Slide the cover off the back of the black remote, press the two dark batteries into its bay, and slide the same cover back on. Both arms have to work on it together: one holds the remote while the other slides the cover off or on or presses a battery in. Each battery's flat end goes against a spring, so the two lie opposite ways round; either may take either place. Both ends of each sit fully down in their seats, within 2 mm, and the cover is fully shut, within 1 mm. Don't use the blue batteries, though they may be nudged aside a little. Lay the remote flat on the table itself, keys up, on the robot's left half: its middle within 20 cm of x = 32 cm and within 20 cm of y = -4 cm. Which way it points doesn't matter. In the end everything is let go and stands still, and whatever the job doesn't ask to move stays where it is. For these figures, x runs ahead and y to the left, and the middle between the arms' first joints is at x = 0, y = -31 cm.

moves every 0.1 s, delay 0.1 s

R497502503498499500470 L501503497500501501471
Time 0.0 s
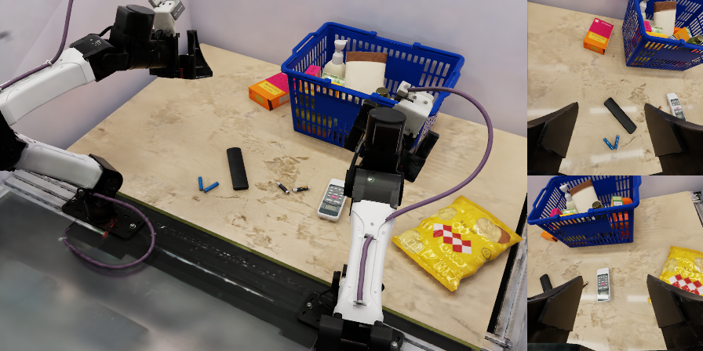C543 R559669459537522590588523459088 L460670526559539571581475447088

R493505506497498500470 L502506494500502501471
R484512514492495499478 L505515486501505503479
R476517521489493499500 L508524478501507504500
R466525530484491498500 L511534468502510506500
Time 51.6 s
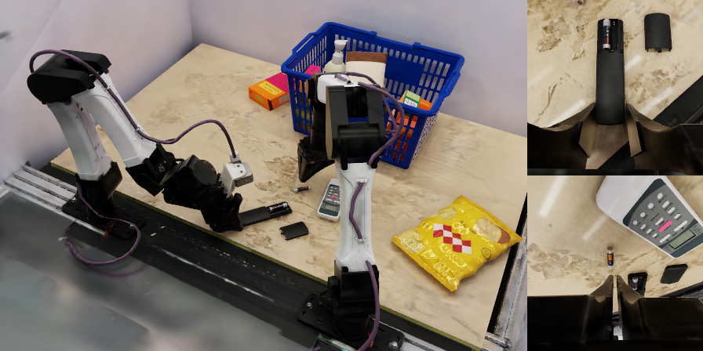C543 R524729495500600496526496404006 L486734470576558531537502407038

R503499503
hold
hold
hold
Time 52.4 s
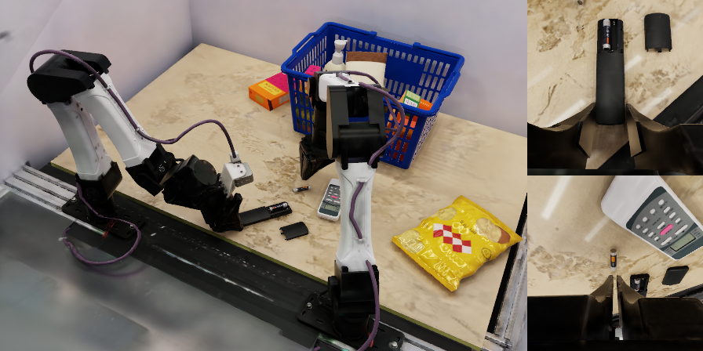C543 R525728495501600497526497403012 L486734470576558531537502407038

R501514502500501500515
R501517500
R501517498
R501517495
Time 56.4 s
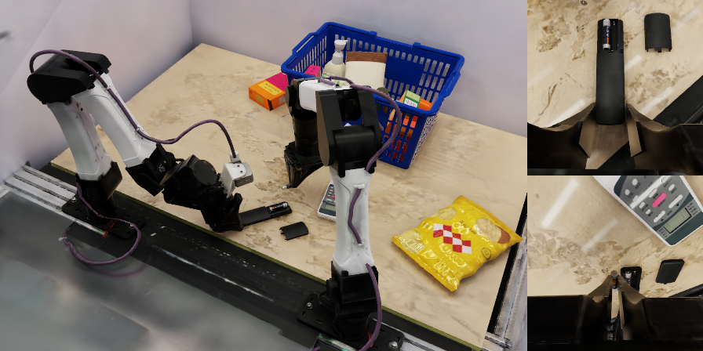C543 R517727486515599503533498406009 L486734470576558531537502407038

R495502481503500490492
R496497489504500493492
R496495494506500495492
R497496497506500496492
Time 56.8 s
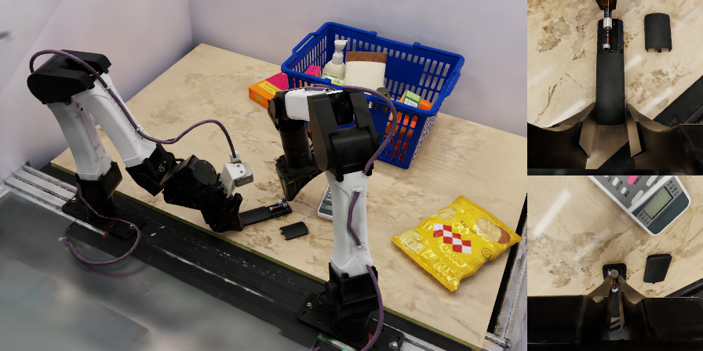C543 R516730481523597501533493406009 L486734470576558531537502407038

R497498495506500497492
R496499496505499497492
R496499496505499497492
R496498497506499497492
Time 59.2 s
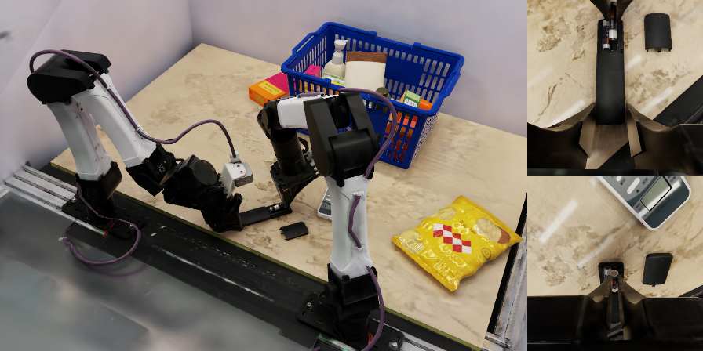C543 R514732479527596508535498406009 L486734470576558531536502407038

R498510498497500499492
R497511498497500499492
R496510496497500499492
R495510496497500499492
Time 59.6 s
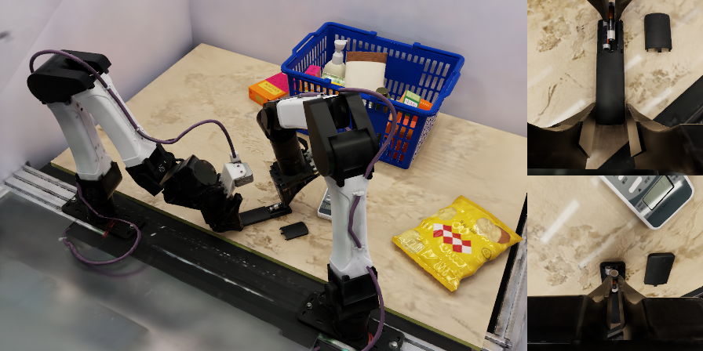C543 R514732479527596508534498406009 L486734470576558531536502407038

R494510495497500499492
R494510495497500499492
R496510496497500499492
R499509497497500499492
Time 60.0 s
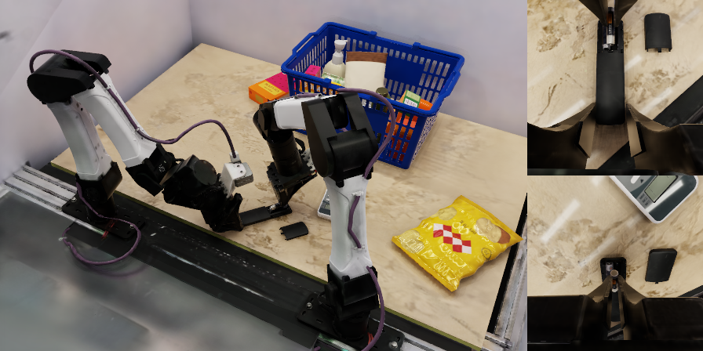C543 R512732478527596509535499406009 L486734470576558531536502407038

R501509497497500499492
R501509497497500499492
R501509497497500499492
R501509498497500499492
R501508498497500499492
R501508498497500499492
R501507498
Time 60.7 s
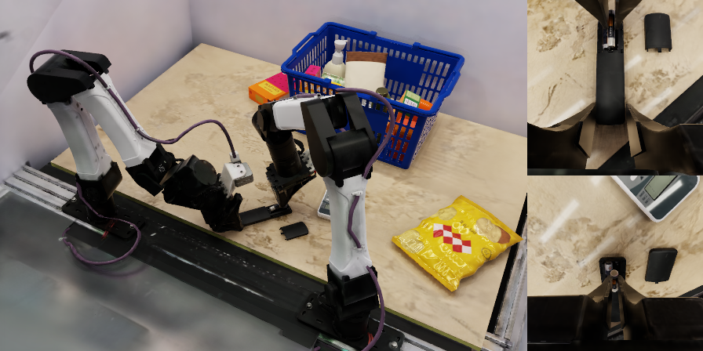C543 R512733478527596507535497406009 L486734470576558531536502407038

R500504499
hold
hold
hold
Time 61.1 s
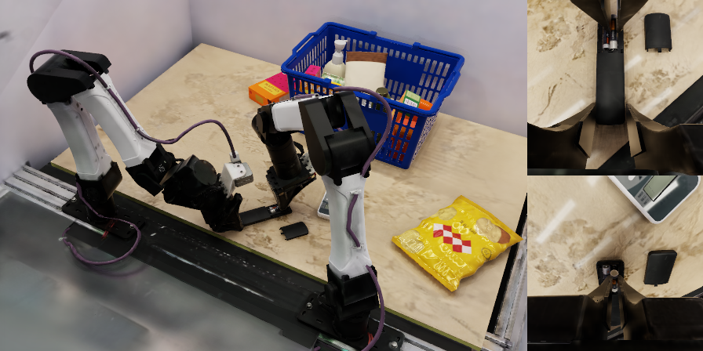C543 R512734477528596506535496406009 L486734470576558531536502407038

R500500500500501500514
R500500500500501500512
R502499501500501500510
R503497506
R505496507
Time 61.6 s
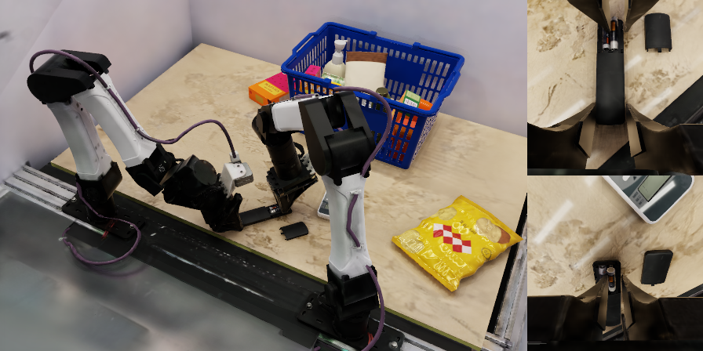C543 R512734476529596505535494406020 L486734470576558531536502407038

R507495508
R508493508503500501500
R507493508503500501500
R506494508503500501500
R505494507503499501500
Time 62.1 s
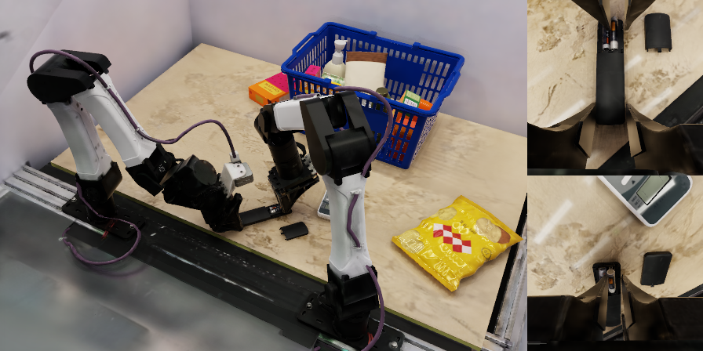C543 R513734477528596504534494406020 L486734470576558531536502407038

R504494507503499501500
R503494507503499501500
R503494507503499501500
R502494507503500501500
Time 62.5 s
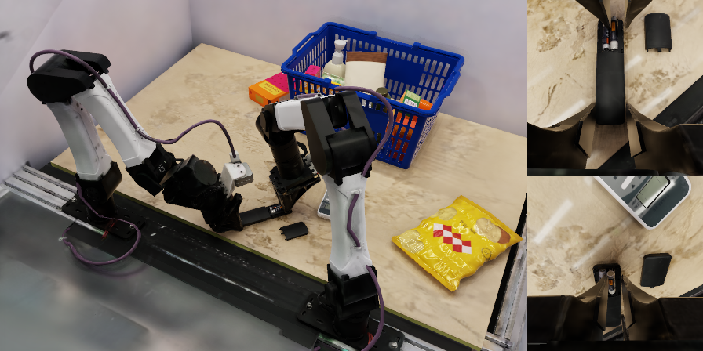C543 R514734477528596504535494406020 L486734470576558531536502407038

R501494506503500501500
R499494505503500501500
R498494504503500500500
R498495502
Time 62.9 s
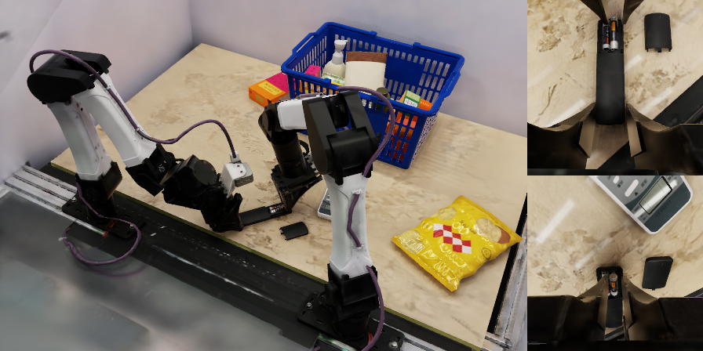C543 R514734479527596506534497406020 L486734470576558531536502407038

R500496498
R500497497
R501497497
R500498498
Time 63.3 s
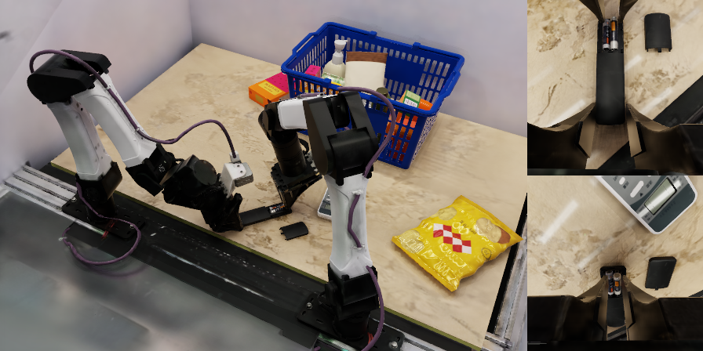C543 R515733479527596508534498406020 L486734470576558531536502407038

R500498498
R500499498
R500499498
hold
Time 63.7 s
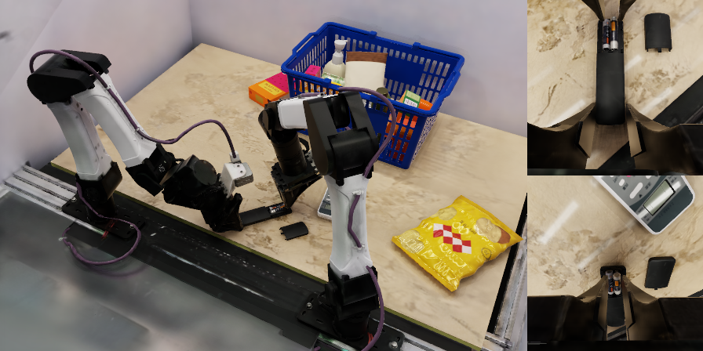C543 R515733479528596507534497406020 L486734470576558531536502407038

hold
hold
hold
hold
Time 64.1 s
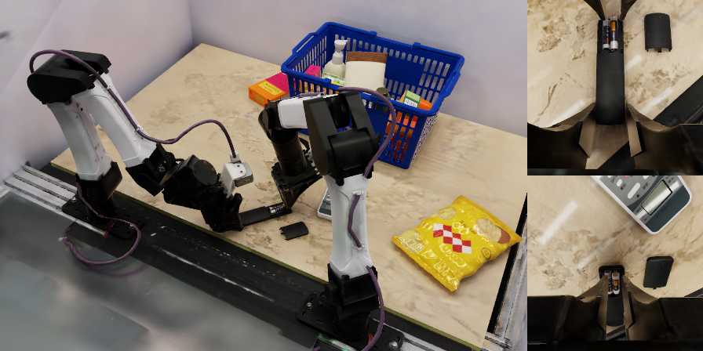C543 R515732479528596507534497406020 L486734470576558531536502407038

R499500500500500501488
R499500500500499501488
R499500500500499501492
hold
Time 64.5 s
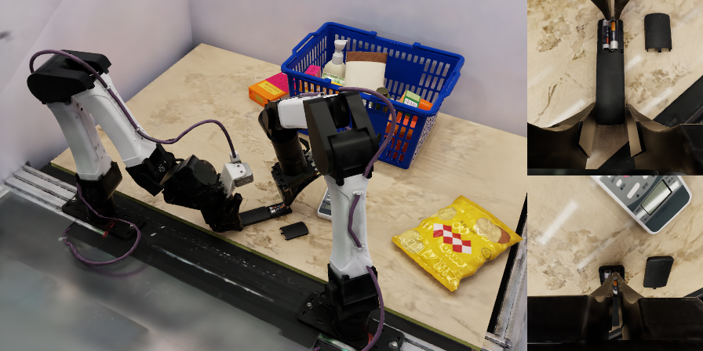C543 R515732479528596507534497406006 L486734470576558531536502407038

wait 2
R499504499499500500500
R500507498498500500500
R500512498
R499516498
R500521497
R501526495
R502529493
R502531490497500499500
R503531488496500499500
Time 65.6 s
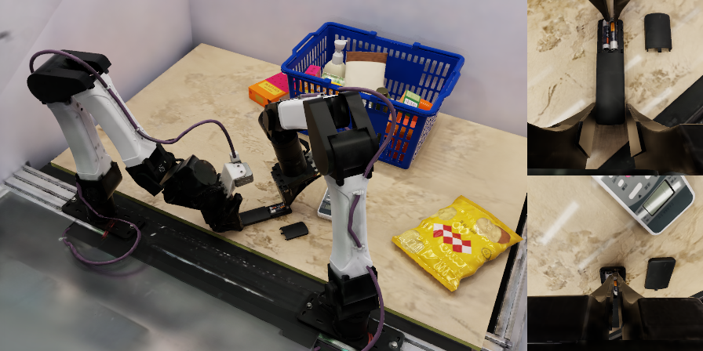C543 R515733479528596509534499406006 L486734470576558531536502407038

R504531485496500499500
R504531483495500499500
R504528482494500499500
R503520487493500498500
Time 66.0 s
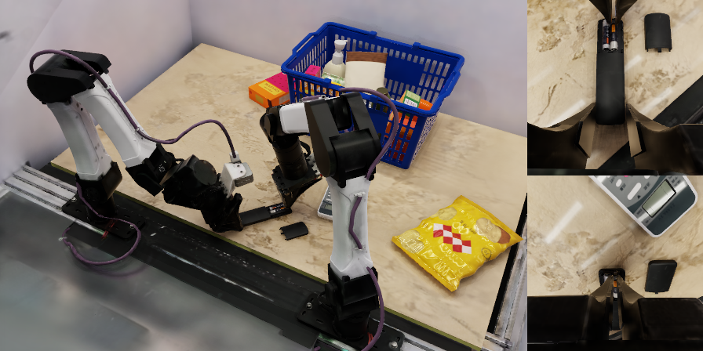C543 R515734479527596511534502406006 L486734470576558531536502407038

R502513491492500498500
R500506494492500498500
R499499499493500498500
R499491499493500499500
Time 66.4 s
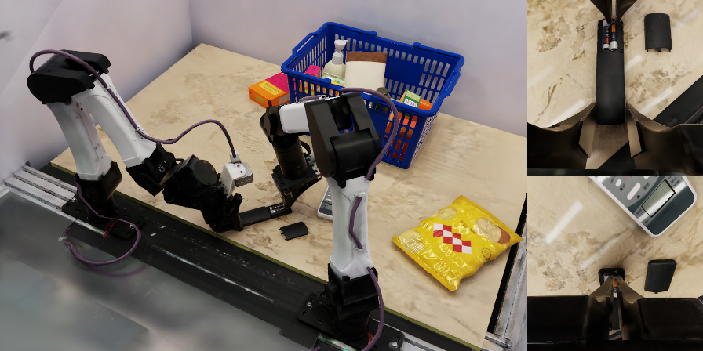C543 R515733480527596510534501406006 L486734470576558531536502407038

R500486495494500500500
R503482480491499505500
R505477466489499511500
R506483459490499514500
